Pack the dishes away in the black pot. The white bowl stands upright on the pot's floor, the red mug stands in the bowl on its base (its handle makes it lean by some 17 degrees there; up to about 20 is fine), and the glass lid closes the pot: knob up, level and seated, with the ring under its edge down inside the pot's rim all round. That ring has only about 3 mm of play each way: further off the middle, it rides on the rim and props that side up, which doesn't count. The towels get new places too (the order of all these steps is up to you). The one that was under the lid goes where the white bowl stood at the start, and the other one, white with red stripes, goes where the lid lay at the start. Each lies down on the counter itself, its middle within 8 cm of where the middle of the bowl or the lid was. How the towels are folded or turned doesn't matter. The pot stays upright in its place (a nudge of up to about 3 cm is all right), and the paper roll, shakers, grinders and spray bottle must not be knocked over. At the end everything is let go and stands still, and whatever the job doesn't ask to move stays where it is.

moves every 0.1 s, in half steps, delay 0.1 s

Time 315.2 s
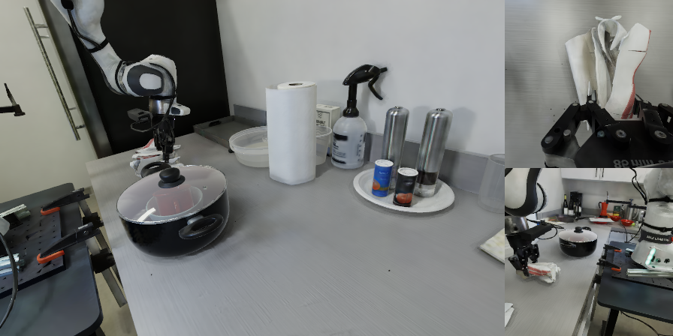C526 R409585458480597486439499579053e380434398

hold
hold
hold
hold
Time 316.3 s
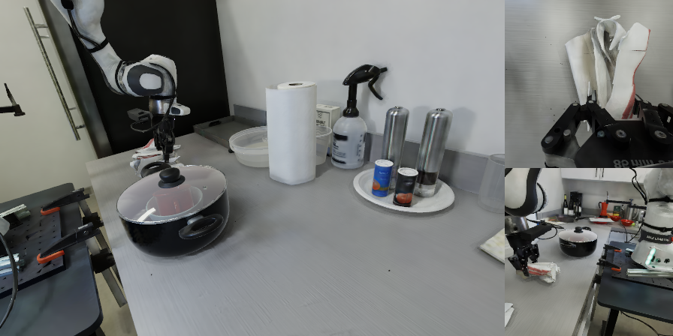C526 R409585458480597486439499579052e380434398

hold
hold
hold
hold
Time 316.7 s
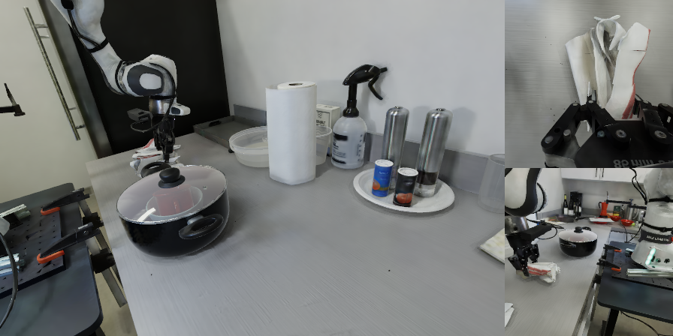C526 R409585458480597486439499579052e380434398

hold
hold
hold
hold
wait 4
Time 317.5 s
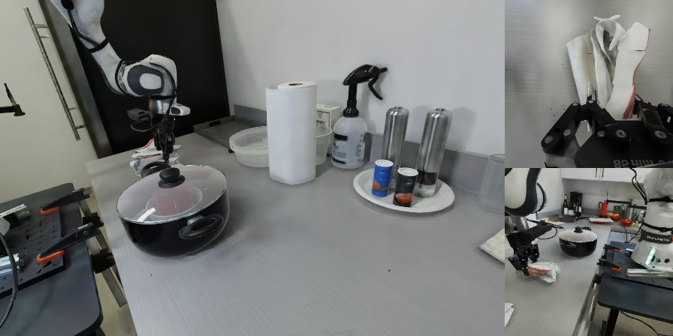C526 R409585458480597486439499579052e380434398

hold
hold
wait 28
R501506502510500485490
R503512501520500474490
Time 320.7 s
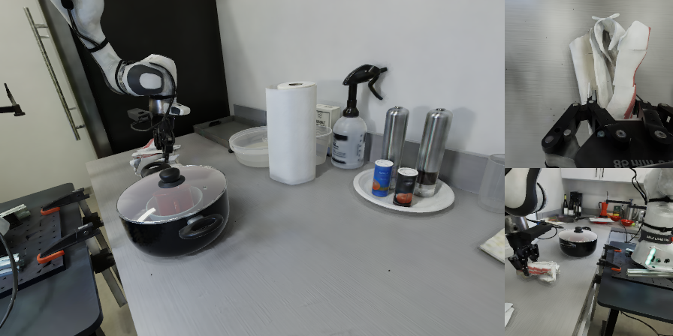C526 R409585458480597486439499579052e379434398

R500512500518500475534
R495508494513502482534
R498502492505502488534
R503500494503504492525
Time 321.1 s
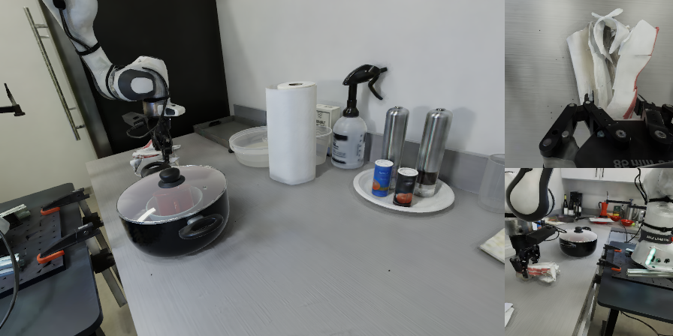C526 R408586458488599493438498578069e378433397

R509498495503504492516
R508500498503504492506
R505500497502502495500
hold
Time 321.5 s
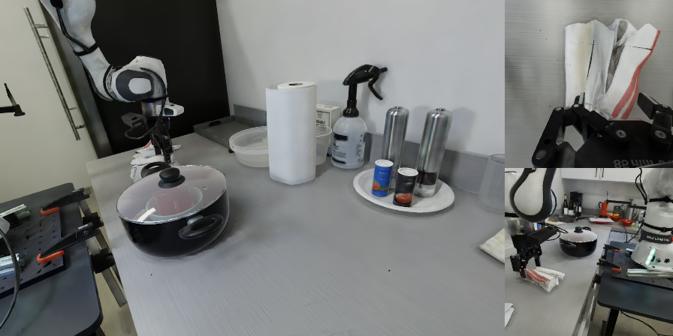C526 R409586458491599494439499579085e377432397

hold
hold
hold
hold
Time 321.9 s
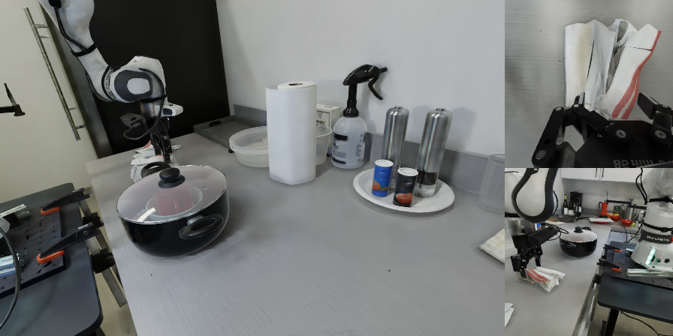C526 R409586458491599494439499579085e376431397

hold
R502476504
R505450504
R505426504
R503410501
R500402496499500498500
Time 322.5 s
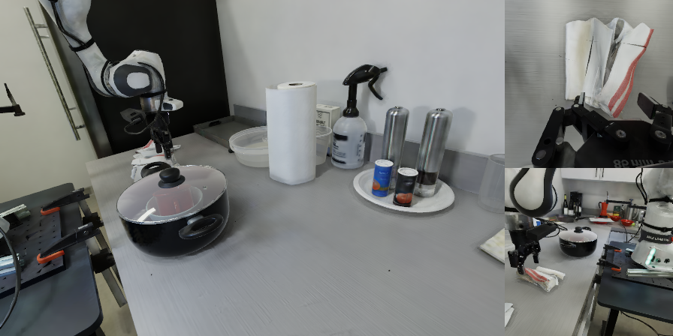C526 R411579460492600496439498579085e375428394

R499402494502500495500
R495404491503500494500
R492408489503500494500
R492408489503500494500
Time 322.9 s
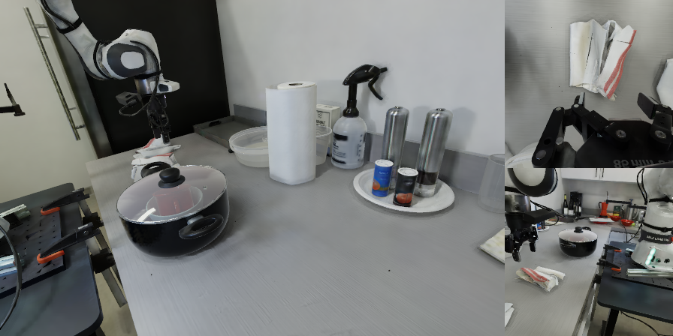C526 R412565461497600500439498579085e370421386

R494408489503500494500
R494434488
R494460488
R494484488
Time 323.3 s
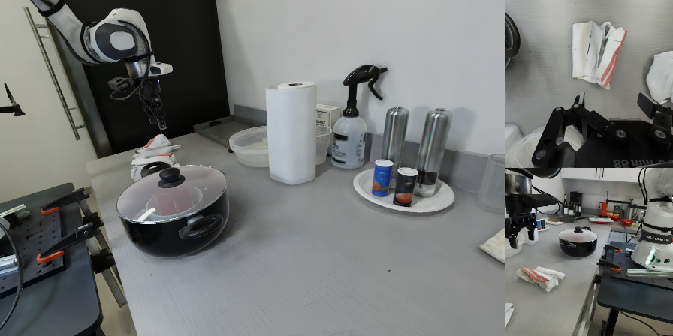C526 R412554461501600503439498579085e366416379

R494498489
R496504493495500503500
R497502495
hold
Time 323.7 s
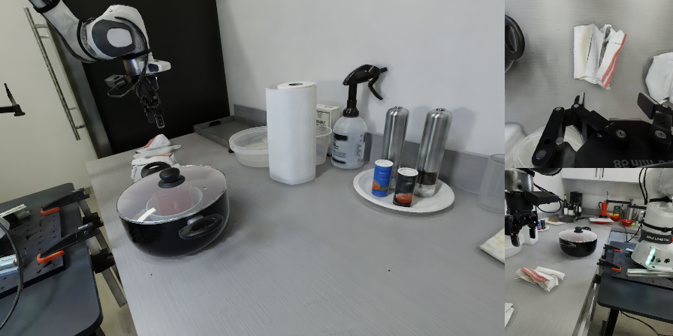C526 R411554459500600502439498579085e366415378

hold
R502498504
R503498505
R504498507
